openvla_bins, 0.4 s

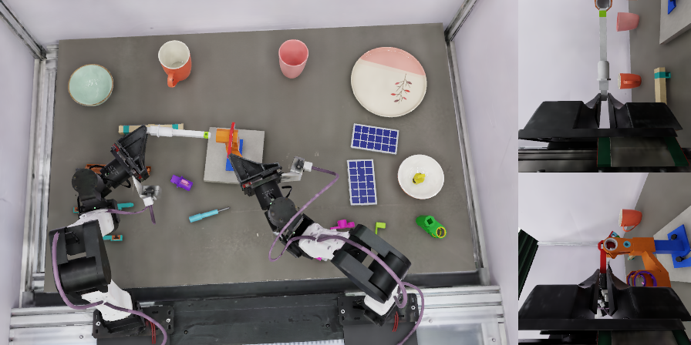R -55 -33 1304, -41 -88 23, 0 25 97, 13. L -276 -96 1336, 76 -63 16, 1 25 97, 13. Camera 1441, 0 -26 -97

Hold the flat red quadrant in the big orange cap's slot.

128 130 138 128 128 128 0 128 128 128 128 128 128 0
